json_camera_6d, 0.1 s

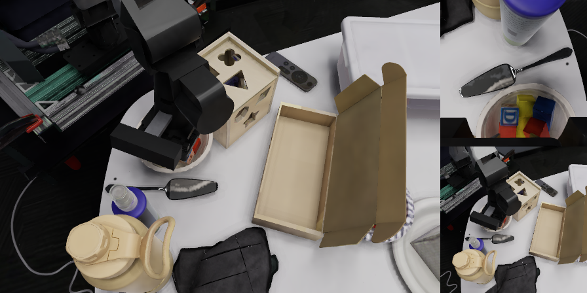R -73 -21 569, -15 63 76, -94 -34 10, 39. Camera 582, 0 -45 -89
{"arm": {"position": [-0.073, -0.021, 0.569], "rotation": [-0.319, 0.695, -0.645, -0.935, -0.341, 0.095], "gripper": 0.039}}

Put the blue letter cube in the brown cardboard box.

{"arm": {"position": [-0.071, -0.015, 0.558], "rotation": [-0.347, 0.659, -0.667, -0.931, -0.330, 0.159], "gripper": 0.039}}
